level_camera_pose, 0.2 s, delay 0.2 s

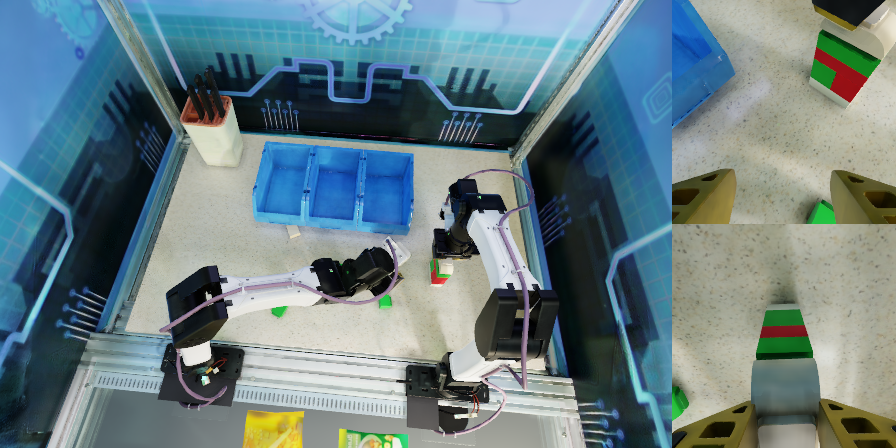R 292 855 353, 1 100 -1, 100 -1 -5, 31. L 140 838 317, 60 66 45, 59 1 -80, 47. Camera 980, 1 89 46, 100 -1 0
R573714338501600499600499495031 L535709329560566545559501420047

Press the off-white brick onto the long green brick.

R573719336501600495600499495027 L535709329560566545559501420048
